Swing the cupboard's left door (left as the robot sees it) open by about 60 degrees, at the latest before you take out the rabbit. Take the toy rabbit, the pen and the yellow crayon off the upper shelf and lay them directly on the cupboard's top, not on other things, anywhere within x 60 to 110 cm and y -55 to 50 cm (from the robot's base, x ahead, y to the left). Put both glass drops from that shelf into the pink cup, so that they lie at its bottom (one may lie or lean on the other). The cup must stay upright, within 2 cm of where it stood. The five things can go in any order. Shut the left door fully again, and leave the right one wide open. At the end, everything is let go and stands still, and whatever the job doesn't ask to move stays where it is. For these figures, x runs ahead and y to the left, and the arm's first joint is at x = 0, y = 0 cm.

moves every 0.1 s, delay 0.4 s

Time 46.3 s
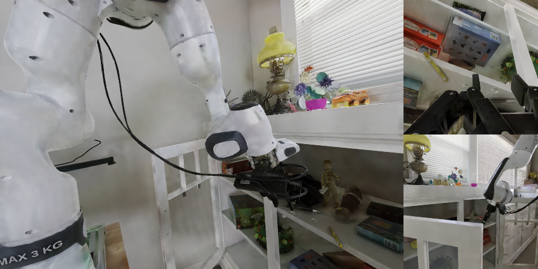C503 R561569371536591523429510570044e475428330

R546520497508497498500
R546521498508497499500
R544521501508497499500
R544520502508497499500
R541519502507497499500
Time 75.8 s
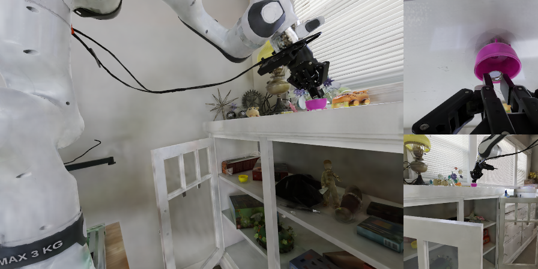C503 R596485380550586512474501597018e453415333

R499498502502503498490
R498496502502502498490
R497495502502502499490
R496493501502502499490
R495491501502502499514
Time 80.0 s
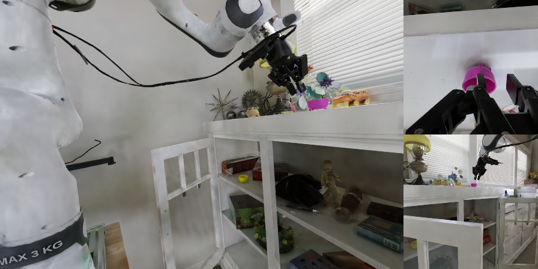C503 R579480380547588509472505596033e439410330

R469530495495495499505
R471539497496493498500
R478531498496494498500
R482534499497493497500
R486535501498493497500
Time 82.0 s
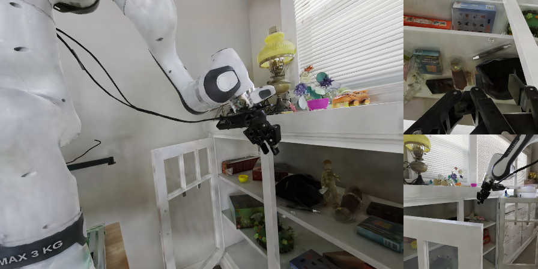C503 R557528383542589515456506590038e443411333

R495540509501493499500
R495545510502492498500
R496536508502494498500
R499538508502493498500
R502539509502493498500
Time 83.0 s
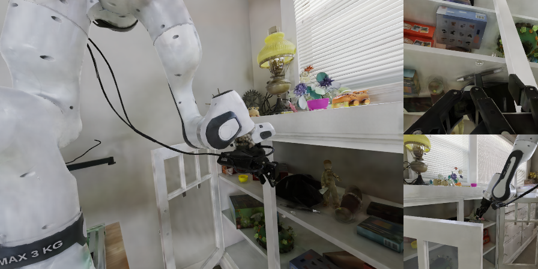C503 R555557388541588522447503585038e463421339

R519529515504491497500
R526526516504491497500
R533522518505491496500
R540520521505490495500
R532515517505491496500
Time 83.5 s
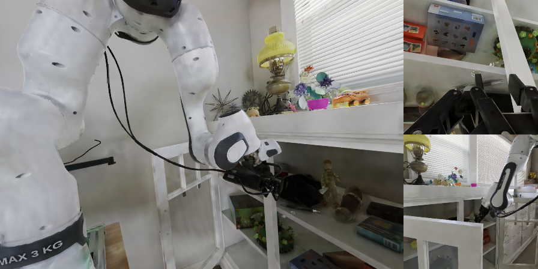C503 R559570390540588527442502581038e476431340

R533515517505492496500
R532514518504492496500
R531512519504492496500
R529510519503492497500
R522508515503493498500
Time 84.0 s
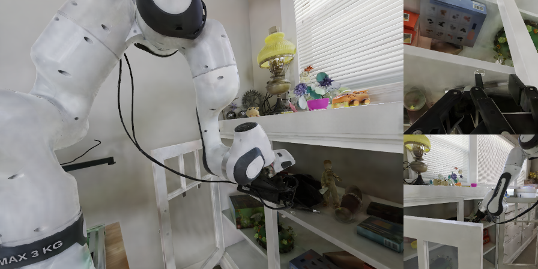C503 R569578394540586532437501577038e487442338

R518506514502494498500
R514504512501495499500
R512503513501496499500
R510502513501496499500
R509501512501496499500
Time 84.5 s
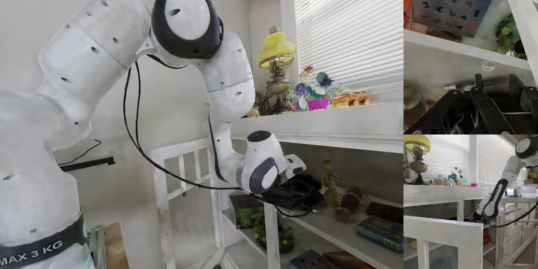C503 R579583399541583537433500574038e493452335

R508502511500495499500
R507502511500495499500
R506500510500496499500
R504499509500496499500
R502498508500496499500
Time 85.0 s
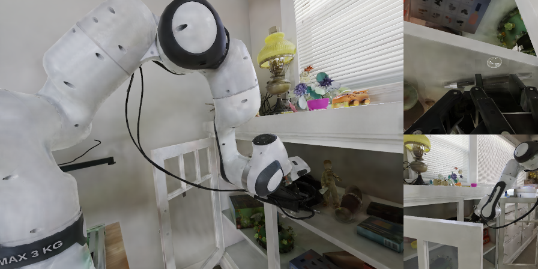C503 R583585401541583538433499574038e496456335

R501497507500496499500
R500497506500496499500
R499497506500496499500
R499497505500497500500
R500498502
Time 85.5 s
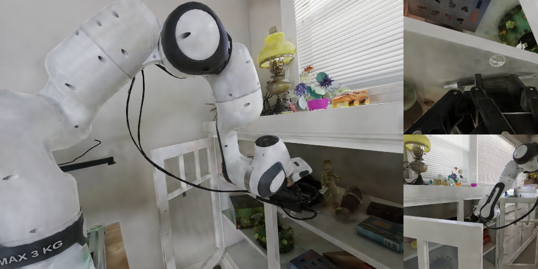C503 R584587402541583538433499574038e497458335

hold
R501500498
R500501498
hold
hold
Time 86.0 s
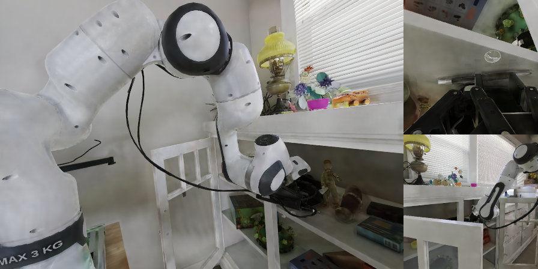C503 R584586404540582539430500572038e497459335

hold
hold
hold
hold
hold
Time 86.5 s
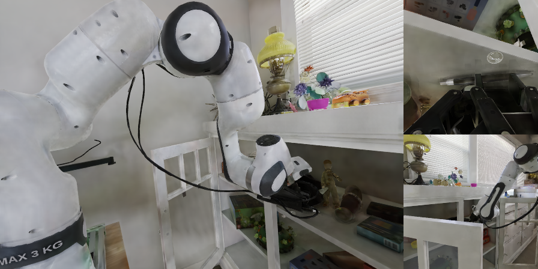C503 R584586404540583540430500571038e497459334

R497501497
R494504494
R494507494
R494510495
R496508495
R497508496
R499508496
R500507496
R501507497
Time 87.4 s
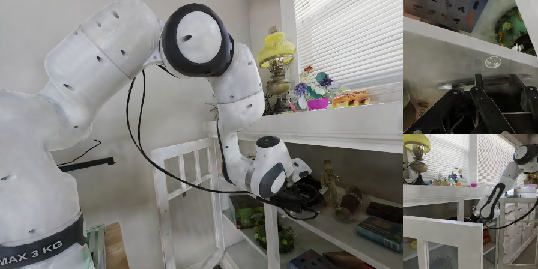C503 R584587404539583540430499572038e497459334

R502507498
R503505498501500497500
R504504498500500497500
R503502498
R503502498
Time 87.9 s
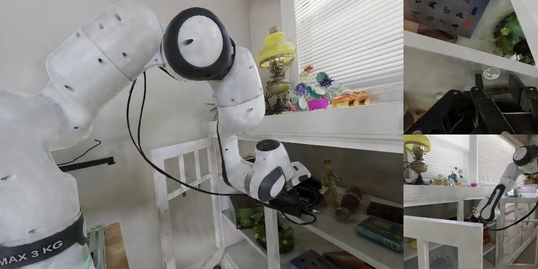C503 R582591403538584539430498571038e498461333

R502502498500500498462
R502502498500500498462
R502503499500500498466
R500503500500500499476
R499503502500500499482
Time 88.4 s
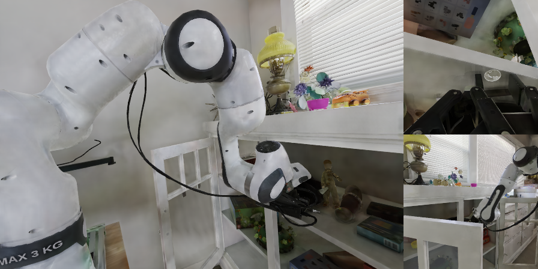C503 R582591403539583540430498571038e498462333

R498503501500500500482
R498503501500500501482
R498503500
R498503500
R498503500
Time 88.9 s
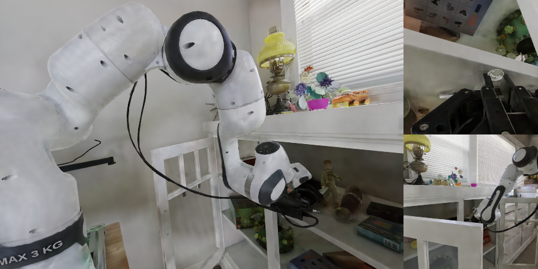C503 R583591402541582540430500571018e498462334

R498503500
R498503500
R498503500
R498503500
R498503500
R498503500
R498503500
R498503500
R498503500
R498503500
R498503500
R498503500
R498503500
R498503500
R495493498
R493484495
R479473487498501501490
R465462480496502501490
R449448473492505502490
R457450476492505501490
R450442475490508501490
R451431474490510501490
R460442477492509501490
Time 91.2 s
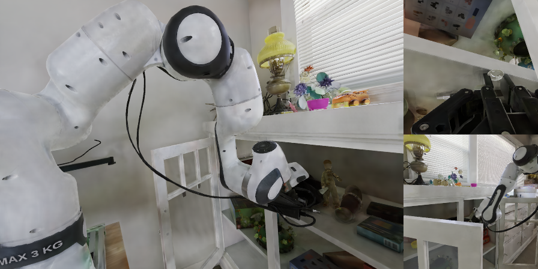C503 R579590401540583539429501571018e496458335

R459434475493509501490
R463426472494509502490
R471440474496508502490
R472431474497509503490
R476425473499509503490
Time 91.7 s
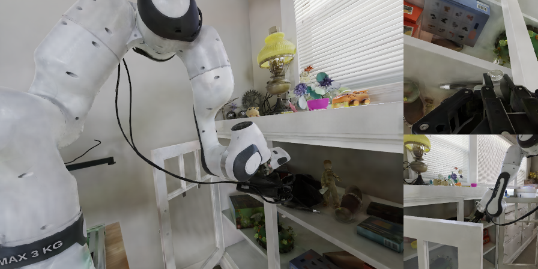C503 R567576396542587527433509574018e482439344

R479416473499509503490
R481432478500508503490
R481430478501507503490
R481429478501507503490
R483422477501506503490
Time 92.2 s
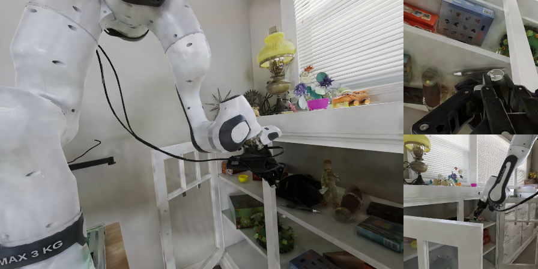C503 R562556390542588520438512577018e465424342

R484415475501506502490
R484434480501504501490
R484434481501504502490
R485433482501504502490
R492426481501505502490
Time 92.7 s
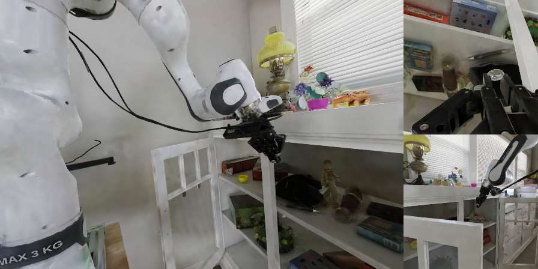C503 R561532384541590517445510583018e448413334

R499418481502505502490
R513419485504506501490
R526424488505506500490
R534442494506505500490
R539459499506505500490
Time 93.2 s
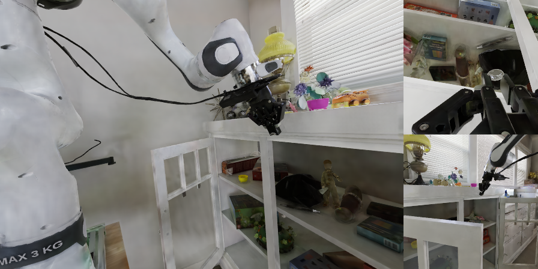C503 R560508379541590514450509586018e433409329

R542471503506504500490
R533483505505503501490
R535485506505503501490
R537483507506503501490
R541479507507503500490
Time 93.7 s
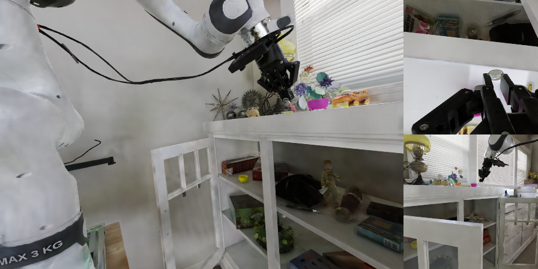C503 R571484375544588515456507589018e431409328

R532481505506503500490
R529491506505502501490
R525499508504501501490
R523502509504501501490
R517501507504501501490
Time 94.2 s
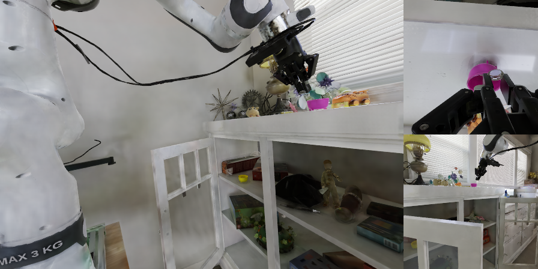C503 R585480377546587517459504591018e442411330

R512501506504501501490
R507501505504501500490
R504501504504501500490
R502501504504501500490
R502498504504501499490
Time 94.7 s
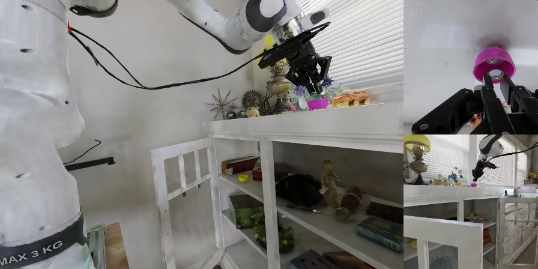C503 R594482379546587518459503591018e451414332

R501497504504501499490
R500498503504501498490
R500499503504501498490
R499498503504501499490
R497497503504501499490
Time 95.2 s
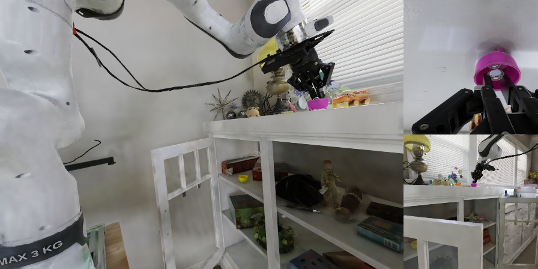C503 R596486379545588518459502591018e454415333

R496494503504501499490
R496492503504501499514
R496491503504501499507
R496491503504501499507
R495492502
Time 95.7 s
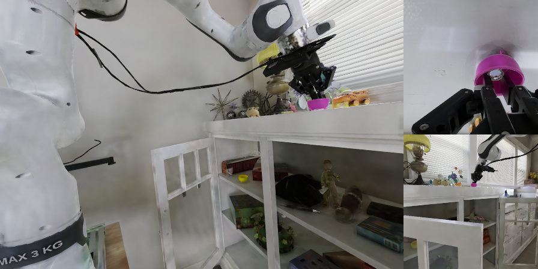C503 R597489379545588518460502591018e455416334

R495493500
R494495499
R495497498
R495500498
R497501498
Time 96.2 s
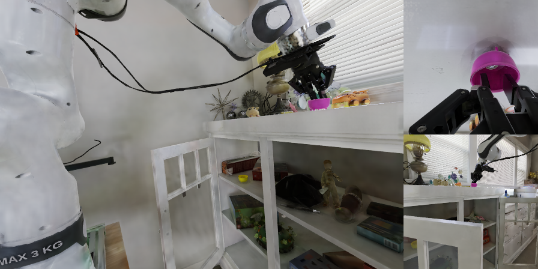C503 R597488380546587520461500592025e455416333

R499502499
hold
hold
hold
hold
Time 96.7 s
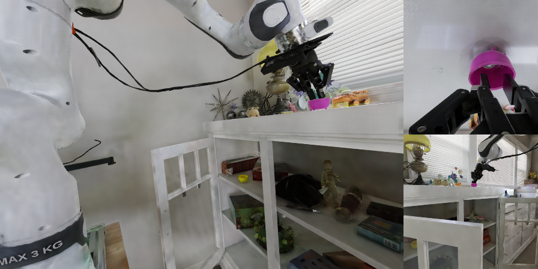C503 R596486380546587520461499592025e453415333

hold
R500489500
R498478499
R483479496499501501515
R468484492499501503515
R459492490498502505511
R450501488498503507519
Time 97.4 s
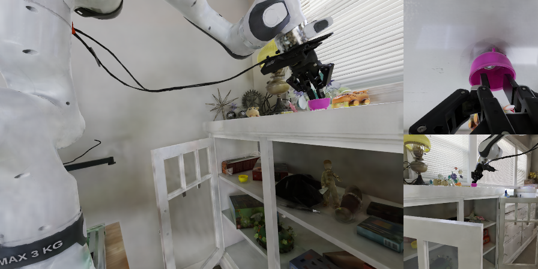C503 R596486380546586520460500592025e452415333

R446507488498504507516
R443511487498504508516
R453510489499504506507
R456516490499505506513
R457522491500506506514
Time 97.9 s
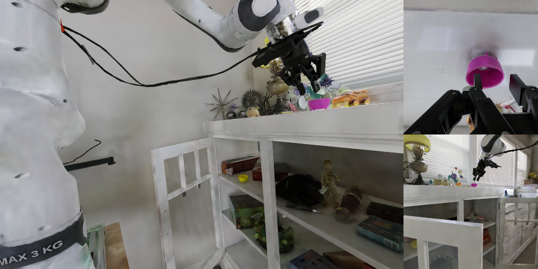C503 R587481378545587520460500592044e445412331

R456529492500506506510
R466523494500506504500
R473527497501506503505
R479532500502507502505
R481540502502507502505
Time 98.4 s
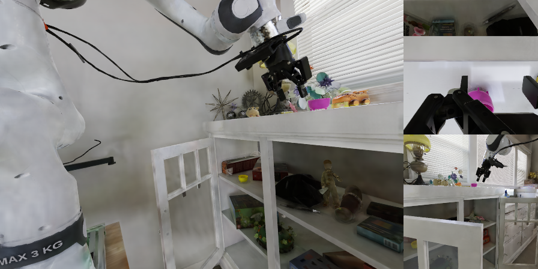C503 R572487375540590518462498593069e434409329

R486532503502506502500
R490534505502506501500
R496536507503506501500
R498543509504507501500
R501537509503506501500
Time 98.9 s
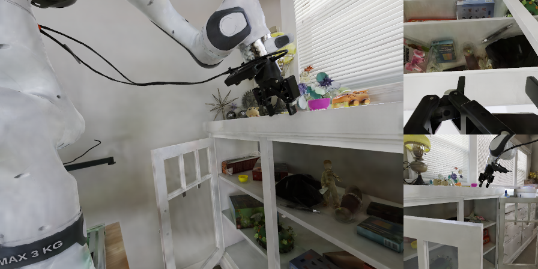C503 R564498373537591516466497594075e430409328

R502540511503506501500
R503542512503506501500
R503546513504506501500
R503538512503505501500
R503540512503505501500
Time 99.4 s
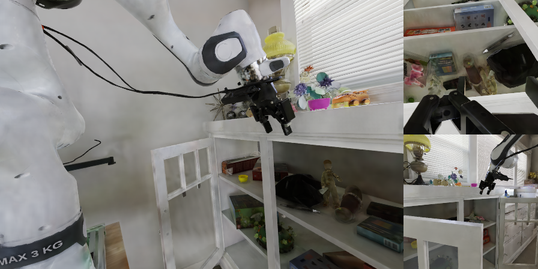C503 R560513373537591516471495596075e433409329

R504542513504506501500
R503546514504506501500
R503539513503505501500
R505541514503505501500
R507542515504506501500
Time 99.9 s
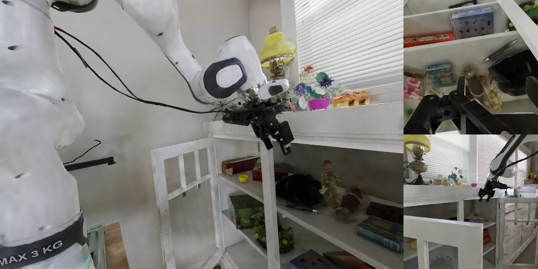C503 R560527375537591517475492597075e442411331

R508547517504506501500
R507539516503505501500
R512541518503505500500
R517541520504505499500
R522545522504505498500
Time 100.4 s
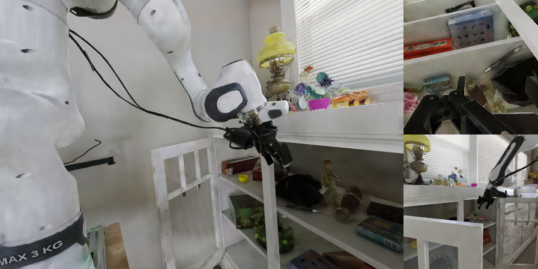C503 R560541377538591518480489597075e452415334

R520538519503504498500
R525539523503503498500
R529538526503503497500
R534540528504503495500
R530534524503503496500
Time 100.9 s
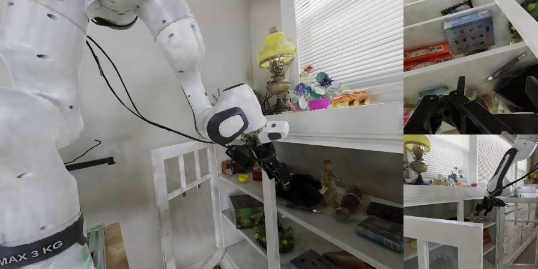C503 R561555380540590519483487598075e463421338

R533534524503503496500
R537533526502503495500
R543532528502502493500
R536527525502502494500
R537529526502502494500
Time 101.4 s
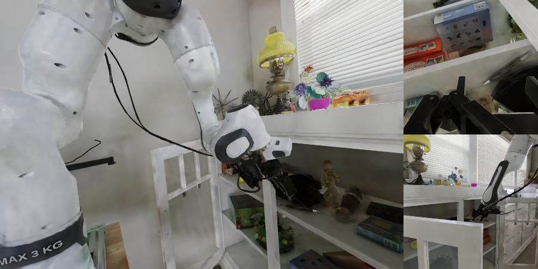C503 R568566386544587521484485598075e475431343

R536528524502502495500
R537527523502502495500
R534525522501502495500
R528521519501502496500
R524518517501501497500
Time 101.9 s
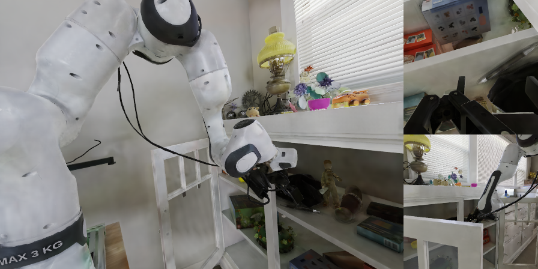C503 R578575392550584523484483597075e483442348

R521515516
R520512514
R518511513
R516511512
R514512512
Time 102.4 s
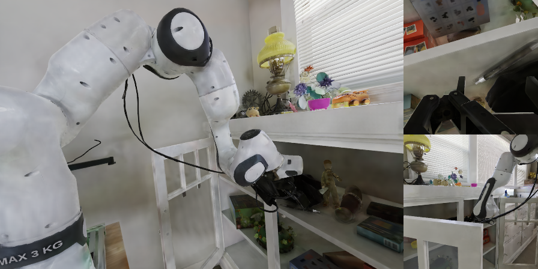C503 R586581397553581523484483597075e488451352

R513513511
R512513511
R509511510
R507510509
R506510508
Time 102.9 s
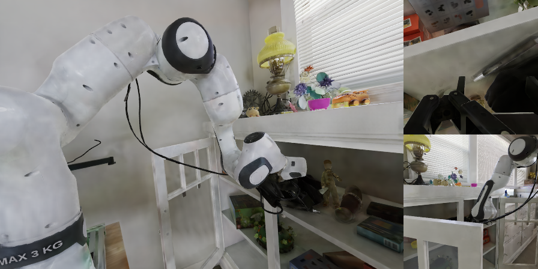C503 R590582399555580524484482597075e490455353

R505510508
R504509508
R504508507
R503507505
R502505502
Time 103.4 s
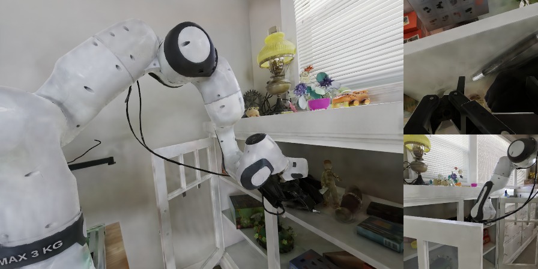C503 R592583400555580524484482597075e491457353

R501503500
hold
R499497499
R498496500
R498496500
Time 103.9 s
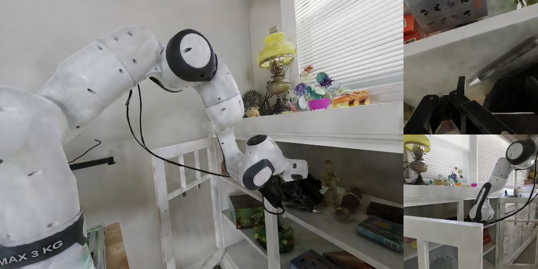C503 R593586402554581523484482597075e490459356

R498496500
R498496499
R498496499
R498496498
R498497498
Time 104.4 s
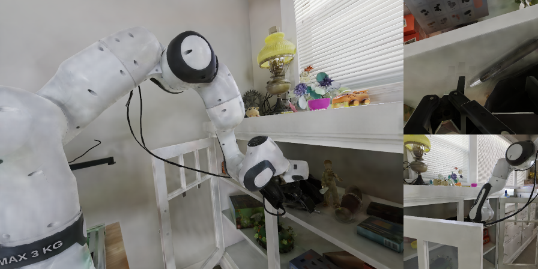C503 R593586402554581523484483597075e491460356

R498497498
R498497498
R498498498
R498499498
hold
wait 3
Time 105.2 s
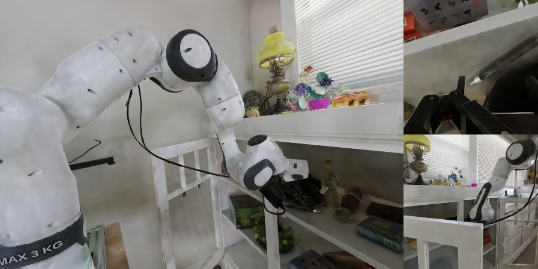C503 R593585402554581523484483597075e491459356

R500501502
R502505500497501499506
R504509499493502498506
R507514498490503498508
R507517500489504498500
R509516504490503498500
R511516507493502498500
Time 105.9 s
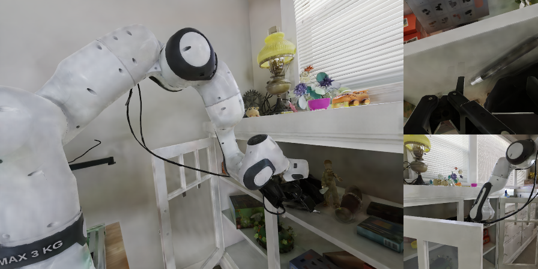C503 R593585401555581523484483597079e490459357

R513516506494502498500
R513514504496502498500
R513513503497502498500
R512512505498501498500
R510510506
